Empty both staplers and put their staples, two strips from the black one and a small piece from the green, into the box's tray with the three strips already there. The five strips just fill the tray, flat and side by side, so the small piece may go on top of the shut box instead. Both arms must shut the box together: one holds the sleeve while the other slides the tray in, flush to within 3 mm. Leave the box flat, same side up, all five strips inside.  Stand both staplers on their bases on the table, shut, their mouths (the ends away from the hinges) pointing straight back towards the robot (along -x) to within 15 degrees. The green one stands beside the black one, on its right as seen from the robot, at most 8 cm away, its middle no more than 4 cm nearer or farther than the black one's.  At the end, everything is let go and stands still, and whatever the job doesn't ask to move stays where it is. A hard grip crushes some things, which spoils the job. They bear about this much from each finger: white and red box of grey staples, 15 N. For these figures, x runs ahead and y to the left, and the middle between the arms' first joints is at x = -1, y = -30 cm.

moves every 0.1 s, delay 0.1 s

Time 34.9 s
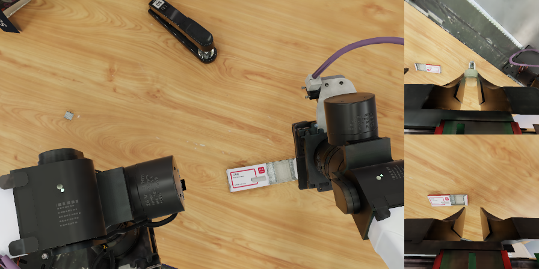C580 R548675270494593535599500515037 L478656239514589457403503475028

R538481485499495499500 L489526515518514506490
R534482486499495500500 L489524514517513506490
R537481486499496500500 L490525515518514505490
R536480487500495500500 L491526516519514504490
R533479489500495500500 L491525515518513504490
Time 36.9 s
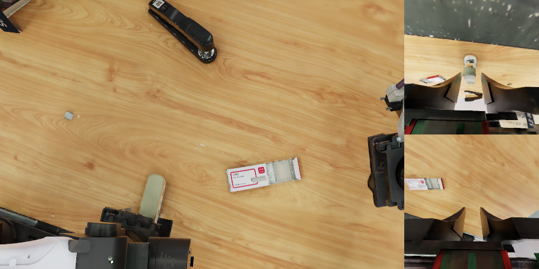C580 R570665263494594534598500518037 L478681246503600506403502524051

L495501501
L497501500
L498485499
L499470499
L500456500
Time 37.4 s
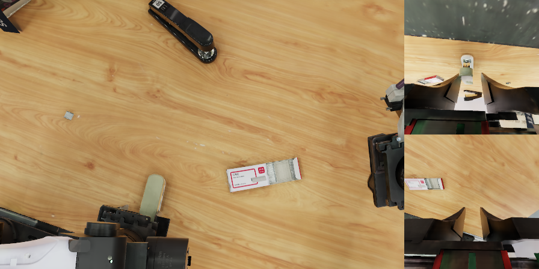C580 R570665263494594534598500518037 L476681247501600508403499524051

L504445501
L505452513500495499500
L503463525500490501500
L503478538500485502500
L505488545500483503500
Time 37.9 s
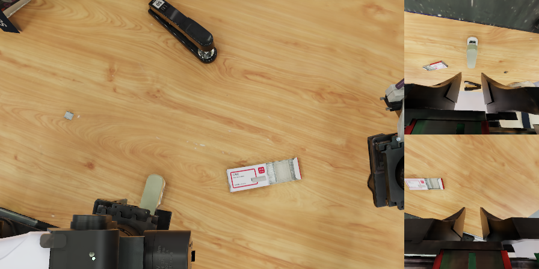C580 R570665263494594534598500518037 L479666251504600508402502519051

L508495543500484502500
L512495542501485501500
L514494543501485499500
L515493542502485499500
L515493544502484499500
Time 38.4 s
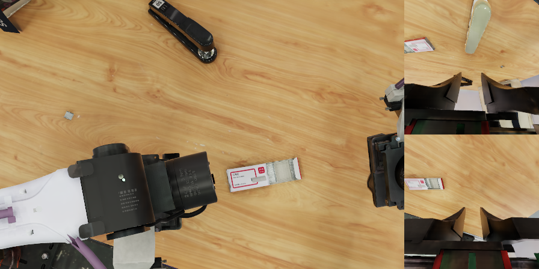C580 R570665263494594534598500518037 L481665268498600509400498496051

L514494545502483499500
L513493544501483499500
L512494545501482499506
L512494545501481499505
L511494543501482499500
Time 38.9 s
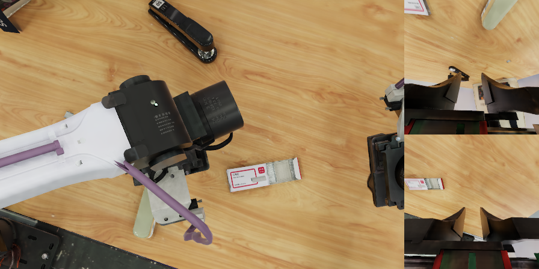C580 R570665264494594534598500518037 L487665285496599511403499477054

L510494544502481499500
L509494544502480500500
L509494543501480500500
L509494544501480500500
L506495544501480500500
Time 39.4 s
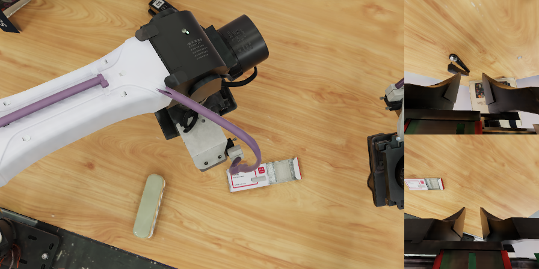C580 R570665264494594534598500518037 L492664303495599512410500457056

L505494542501480500500
L504495539501480500500
L502496534500481501500
L500497528500483501500
L498497522499485502500
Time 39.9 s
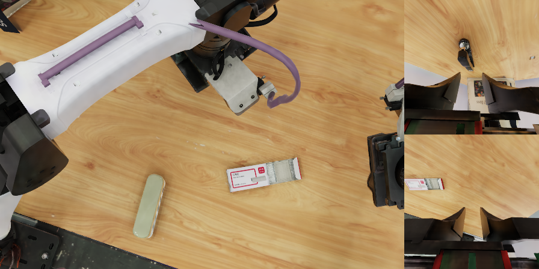C580 R570665264494594534598500518037 L498664319494599513420503440056

L495497514499488502500
L495500509499491501500
L493505504498493502500
L495506504499495501500
L498507506500495500500
